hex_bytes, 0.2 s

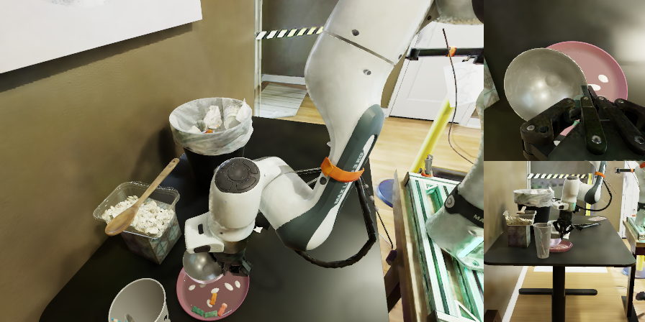R -63 579 322, -15 98 10, 83 18 -53, 4. Camera 642, -2 60 80, 100 4 0

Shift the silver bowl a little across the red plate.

8007FE7FA800800800BEA
